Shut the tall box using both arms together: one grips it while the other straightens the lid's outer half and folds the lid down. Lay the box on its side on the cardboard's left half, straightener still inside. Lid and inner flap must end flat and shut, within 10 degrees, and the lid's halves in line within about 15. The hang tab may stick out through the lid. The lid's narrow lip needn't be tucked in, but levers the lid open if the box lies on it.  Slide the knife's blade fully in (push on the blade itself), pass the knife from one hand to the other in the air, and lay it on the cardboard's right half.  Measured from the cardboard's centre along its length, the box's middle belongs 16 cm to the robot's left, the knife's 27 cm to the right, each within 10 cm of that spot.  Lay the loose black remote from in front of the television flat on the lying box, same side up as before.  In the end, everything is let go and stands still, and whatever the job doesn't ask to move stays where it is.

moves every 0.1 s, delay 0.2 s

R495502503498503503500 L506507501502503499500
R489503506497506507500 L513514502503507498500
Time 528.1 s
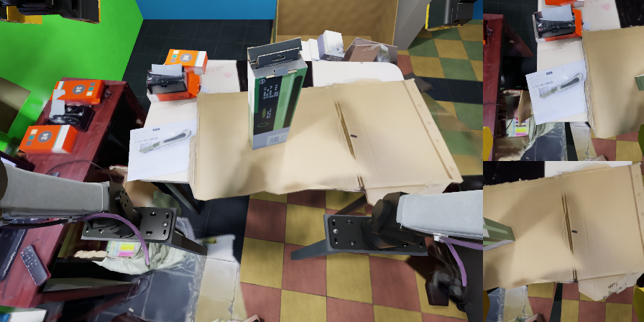C565 R585566333503588548600500493093 L424565345505587550600498494093

R474507514492514515500 L529530503508516494500
R463509520489521523500 L545537506515525491500
R453510524485527529500 L557542510520532488500
R450512523483532533500 L563540517525536486500
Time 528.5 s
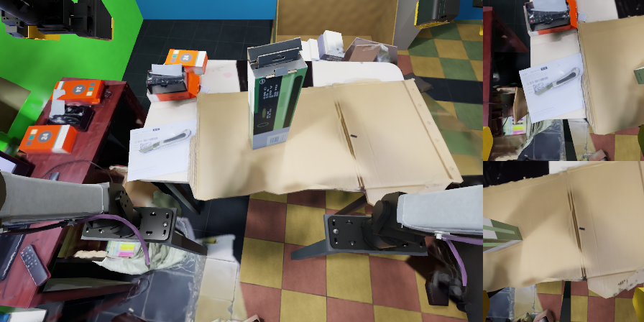C565 R579568338498590543599509486093 L429578343512588546599494486093

R445512522482534536500 L565538522528537485500
R443511521481536538500 L566537523529538485500
R442511521481535538500 L567533523530538484500
R441510523481535538500 L567530523531538483500
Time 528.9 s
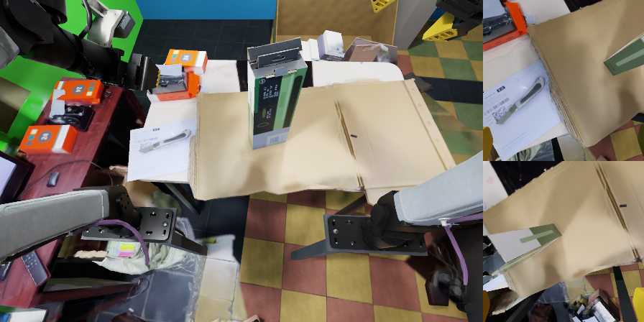C565 R567573347484593533587529460093 L445598342536581547590485459093

R442514525483532536487 L568532522531539482500
R444517528485530534487 L568535520530539482500
R449523526486526530480 L565530518530537482500
R453527526487523527486 L562523518531536482500
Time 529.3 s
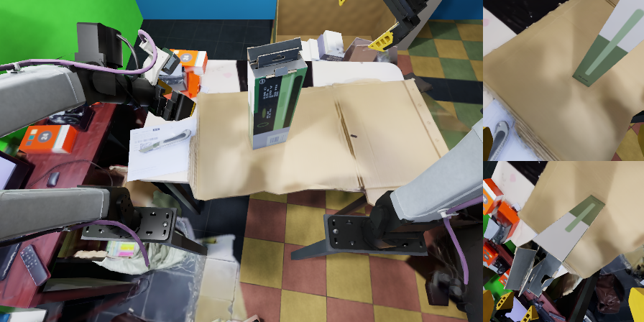C565 R549580355462588527553545428081 L465621344565565540564480426093

R463520522491518522488 L553512516530531483500
R472513518494513517495 L545507513528527484500
R482504512497508512500 L534496509524521486500
R487501507498504509500 L526491507520517489500
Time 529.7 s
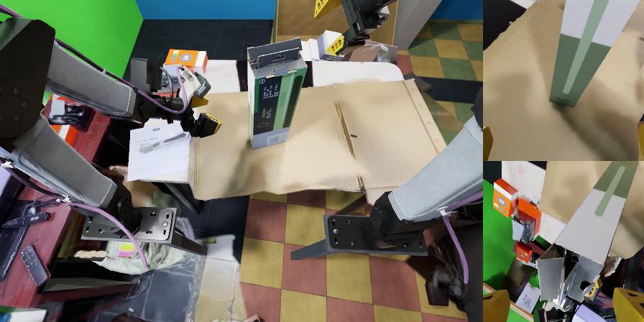C565 R540588360451583527530545416065 L479635347581552528541484410093

R490502502497501506500 L518484507516512491500
R491503500497500505500 L513483506512509493500
R492503498497499504500 L510486503508507495500
R492504498497499504500 L508490501506506496500
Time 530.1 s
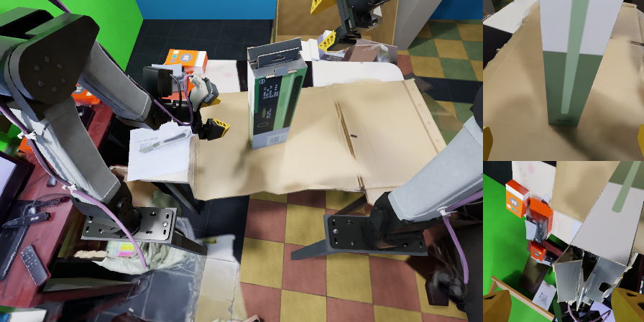C565 R538587363449580530523547415063 L485637348587542525530494405093

R493504498497499503500 L508491501505506496500
R495504498497499502500 L507492500504506496500
R498502499 L506494500503505497500
L504497499502503498500
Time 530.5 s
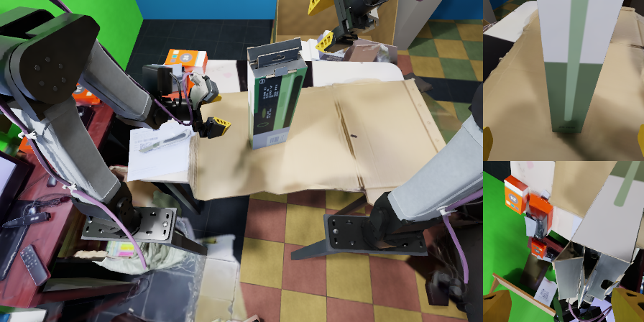C565 R536588363446579528522546414063 L486635349589540524528497404093

L502499498
hold
hold
hold
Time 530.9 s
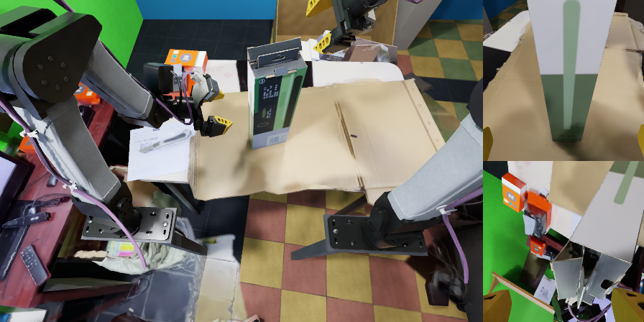C565 R535589363445579527522545413063 L487634349590537522524499403093

hold
hold
hold
hold
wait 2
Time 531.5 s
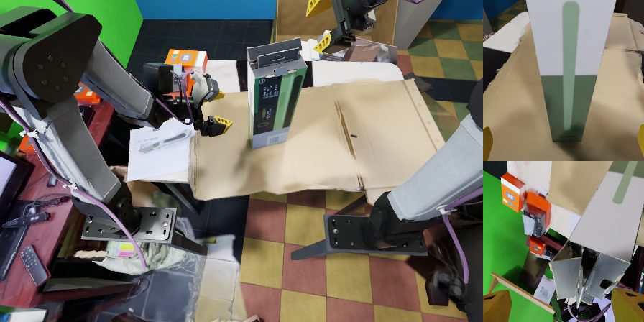C565 R535589363445579527522544413063 L487634349590536522524499403093

R501498501
R500498501
hold
hold
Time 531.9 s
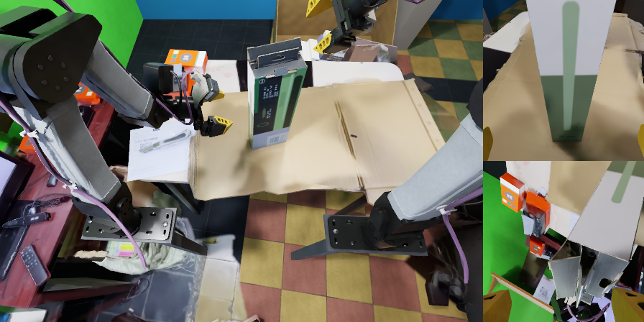C565 R535588363445579527522544413063 L487634349590536522524499403093

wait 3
L502503501
L505503502500500499500
L513507504500499497500
L520508507501499495500
L526508510502498494500
L529505514503497492500
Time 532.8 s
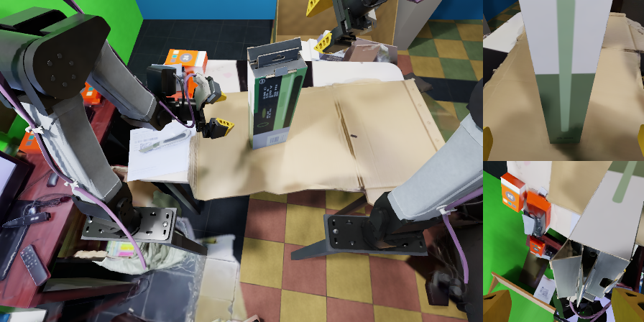C565 R535588363445579527522545413063 L490637348591536520522497403093

R499503501 L530500519505496491500
R498507502498499499500 L531497524507495490500
R497510503497499499500 L530494526508495490500
R496513504496499498500 L529494525507495490500
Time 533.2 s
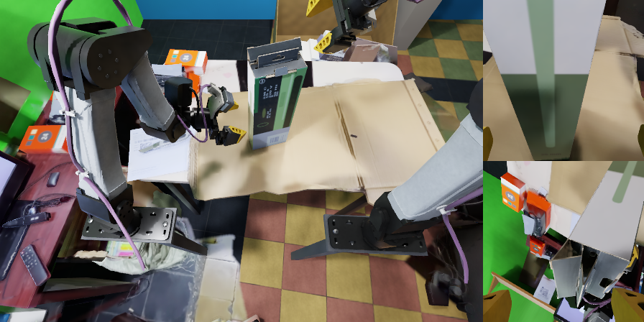C565 R535588363445579527522544413063 L498643347593532519521494402093

R496515502495498498500 L525494522506495491500
R496514501495498498500 L521494519506495492500
R497513500495499498500 L515493516505495493500
R496512499495499498500 L510492515504495494500
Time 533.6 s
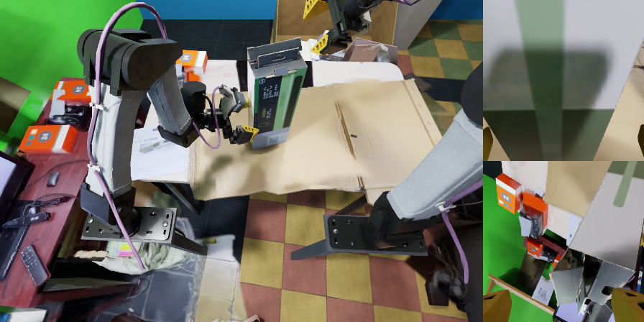C565 R534592364445580524523541412063 L507646350595524521522496403093

R496512499495499498500 L506491514503496496487
R496512499494499497500 L504491513503496497487
R496513499494500497500 L504492512503497497476
R496513499494500497500 L503493510502497498482
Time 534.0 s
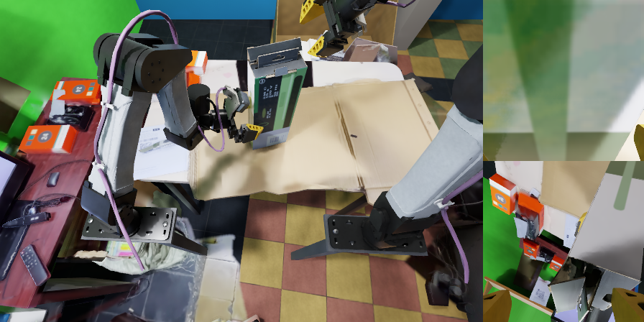C565 R533594365446581521524539411063 L509646351595521523524497403084

R498511497495500498500 L503494510502497498474
R499508498496500498500 L503496506502499498483
R500506497497501498500 L502497505501499499487
R500505498497501499500 L502497504501499499487
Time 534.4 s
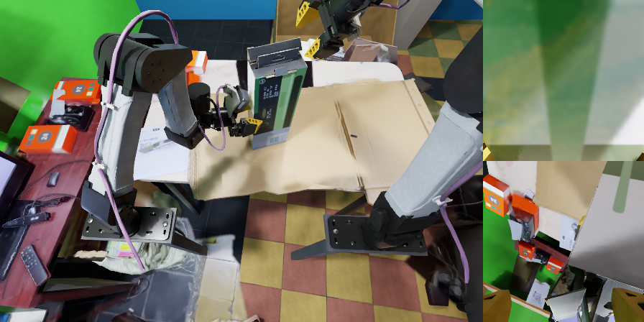C565 R532596366447583518525536410063 L510645353595520524525498403060

R500505497497501499500 L502498504501499499487
R500505497497500499500 L501498503
R500505498 L501498502
R500504498 L500498501
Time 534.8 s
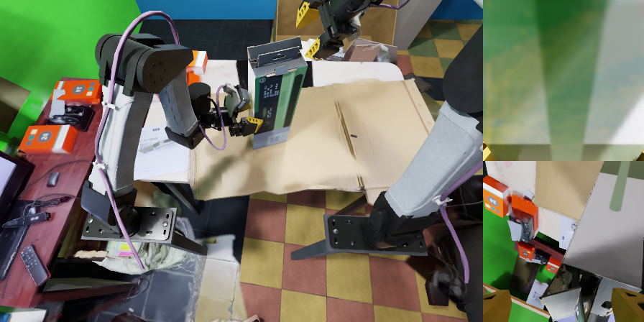C565 R532596365447583518525535410063 L510645353595519525526497403060

R500502499 L500498501
L500498501
L500498501
L500498501
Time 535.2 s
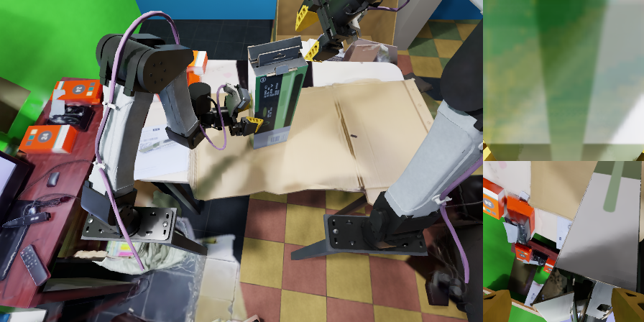C565 R532597365447584516525533409063 L510645354595519525526497403060

L500498501
L500498501
L500498501
L500498501
L500498501
L500498501
hold
L500498501
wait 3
L500498501
L500498501
hold
hold
R498502501 L500499500
R496504502500499500500 L500501500
R495504506
R494504510
R495504514
R496503514
R496503513
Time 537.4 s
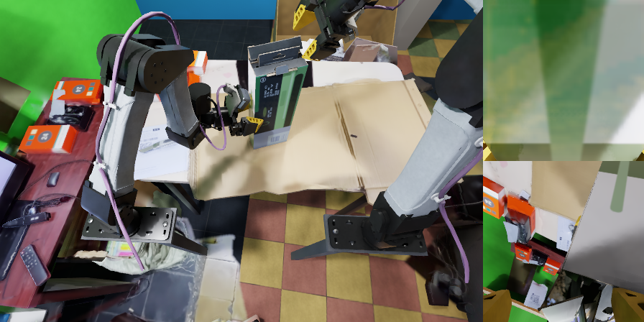C565 R531598368447584516526533409063 L510645354595519525526497403060

R496503511
R497504507
R497503504
R498503502
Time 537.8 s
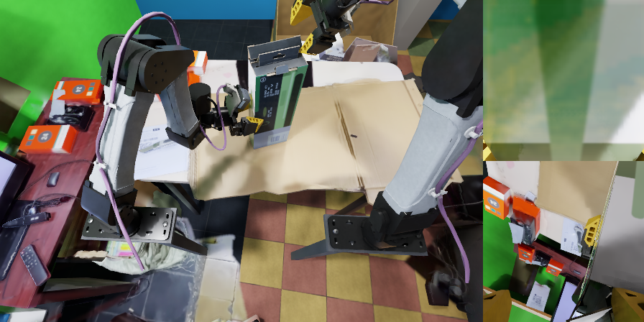C565 R530598372447583516526534410063 L510645354595519525526497404060

R498502501
R499502501
R498502501
R499502501
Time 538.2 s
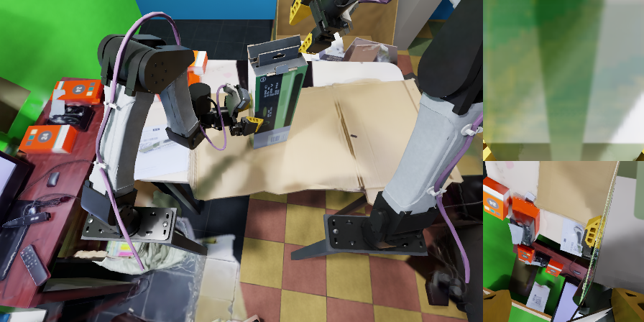C565 R530598372447584515526533409063 L510645354595519526526497404060

R499502501
R499502501
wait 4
R499500501
R499498502
R499497503502500500495
R499495502504500501495
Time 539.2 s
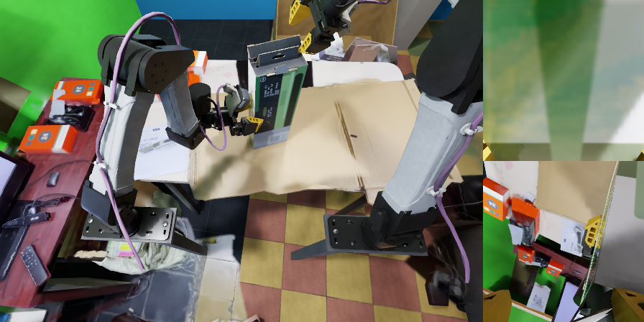C565 R529598372448584515526532409063 L510645354595519526526497404060

R499493502506500502493
R499492503508500502495
R500489503510500503491
R499486503511499503493
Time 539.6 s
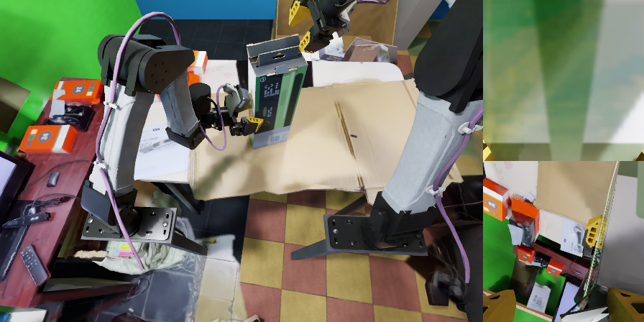C565 R529599373448584515526532409056 L510645354595519526527497404060

R499483504512499504490
R499480505513499504494
R499480504512499504500
R499479505512499504500
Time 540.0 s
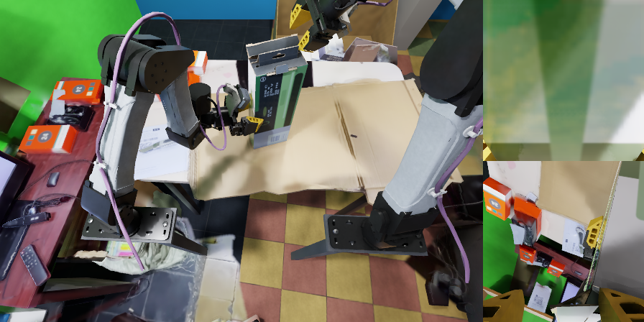C565 R529599372447583517525535410045 L510645354595519526527497404060

R499479505511499503500
R499480505510499503500
R499480505510499503500
R499480505510499503500
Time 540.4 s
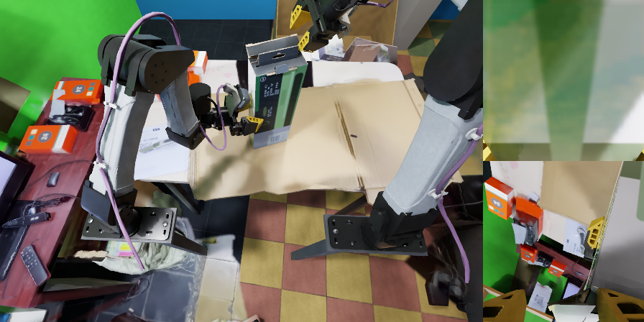C565 R529599372447583518525536410043 L510645354595519526527497404060

R499480505510499503500
R499482505509500503500
R499487504506500503500
hold
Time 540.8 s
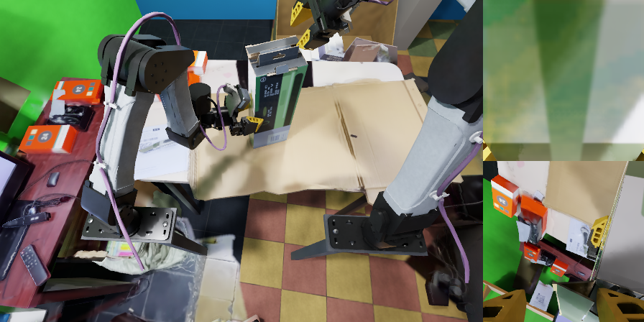C565 R529596373446581523525541412043 L510645354595519526527499404060

R501508497496500500500
R502511495495500499500
R502511495495500499500
R502510496495500499500
